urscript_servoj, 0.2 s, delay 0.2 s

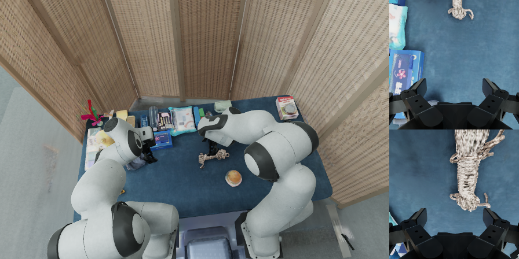R joints 21 10 5 -143 49 149 16, 402 -4 91, -10 39 -91, -98 -21 2, 85. L joints -4 -32 18 -165 -14 134 53, 331 261 207, 6 -33 -94, -98 -22 2, 85. Camera -147 45 1253, 50 1 -87, -3 -100 -3
servoj([0.3625, 0.1822, 0.0898, -2.4954, 0.8474, 2.6039, 0.2770]) # right
rq_move(1) # right
servoj([-0.0777, -0.5534, 0.3190, -2.8834, -0.2437, 2.3332, 0.9286]) # left
rq_move(0) # left

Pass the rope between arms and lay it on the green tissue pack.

servoj([0.3082, 0.1490, 0.0832, -2.5678, 0.9017, 2.5962, 0.1277]) # right
servoj([-0.1776, -0.4814, 0.3708, -2.8978, -0.3751, 2.4434, 1.0000]) # left
